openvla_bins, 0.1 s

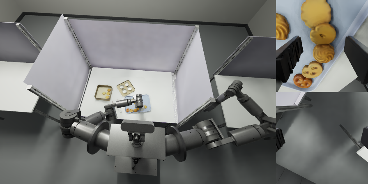R 625 138 1125, -1 45 90, 81 -52 26, 96. L 5 173 1447, -1 46 89, 53 76 -38, 51. Camera 1428, 1 -46 -89

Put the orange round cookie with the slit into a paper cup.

128 128 128 128 128 128 255 127 131 134 128 128 128 138
